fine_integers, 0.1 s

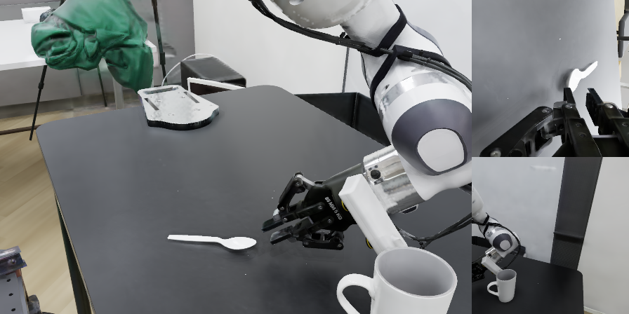R 525 139 43, -62 54 -58, -42 39 82, 19. Camera 187 -351 480, 43 78 -46, 88 -48 0
52464,13918,4343,10121,-22753,-11708,1942

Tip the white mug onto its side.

53836,11805,8733,9065,-23401,-9957,5992
